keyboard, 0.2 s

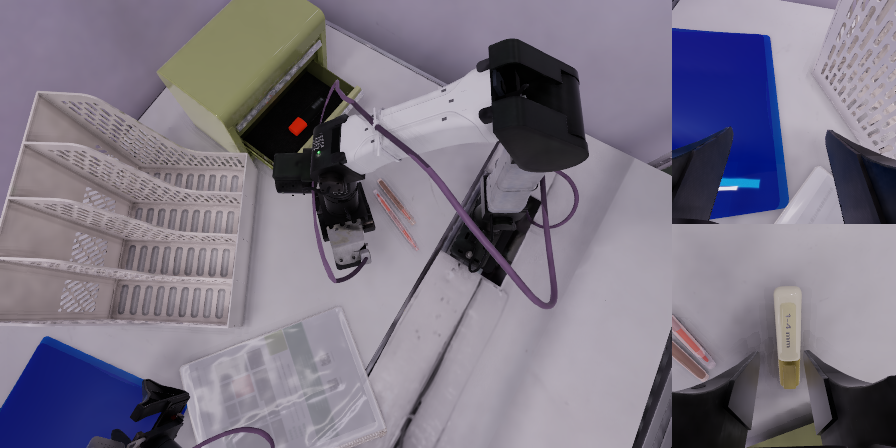R 5 699 208, 8 97 -24, -97 3 -24, 41. L -336 641 -142, -84 19 50, 49 -12 87, 87. Camera 736, -1 97 25, 100 1 0

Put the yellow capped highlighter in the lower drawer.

R> f5 s2
